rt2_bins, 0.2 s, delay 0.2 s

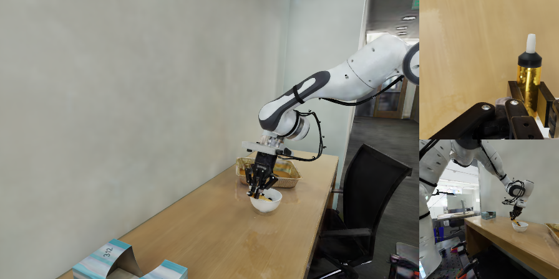R 651 -21 94, 8 45 -89, 98 -18 0, 19. Camera 314 767 499, 55 -80 -23, -82 -57 1

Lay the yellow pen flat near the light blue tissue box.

0 129 132 142 128 128 128 255
